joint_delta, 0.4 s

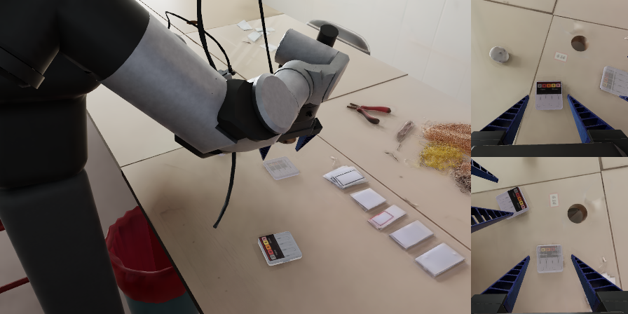R joints -52 -17 29 -64 -49 79 -141, 441 -25 47, 5 40 -92, 99 -12 0, 88. L joints -19 21 -46 -111 -10 91 20, 358 119 40, 55 15 -82, 27 -96 0, 82. Camera -47 -659 623, 40 69 -60, 87 -50 0

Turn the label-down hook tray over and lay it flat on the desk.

R480503524583448453455499 L500500500500500500500501
